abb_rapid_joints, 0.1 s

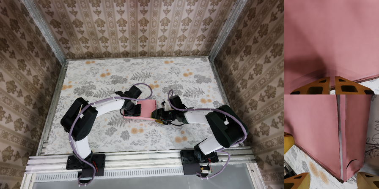R joints 27 88 27 6 -37 50, 223 -78 35, 13 74 -66, -14 -64 -75, 46. L joints -42 104 65 -35 12 -38, 253 26 42, 4 -33 -94, -11 -94 32, 0. Camera -146 25 935, 52 -3 -86, -5 -100 1
T_ROB_R: MoveAbsJ [27.2,87.9,27.3,5.6,-37.3,49.7], vmax, fine, tool0;
T_ROB_R: g_MoveTo 46.1;
T_ROB_L: MoveAbsJ [-42.4,104.1,64.7,-34.9,11.9,-38.3], vmax, fine, tool0;
T_ROB_L: g_MoveTo 0.0;

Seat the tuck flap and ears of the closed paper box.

T_ROB_R: MoveAbsJ [27.0,88.4,27.7,5.8,-37.9,48.9], vmax, fine, tool0;
T_ROB_R: g_MoveTo 46.3;
T_ROB_L: MoveAbsJ [-42.7,105.6,63.6,-32.7,10.9,-38.3], vmax, fine, tool0;
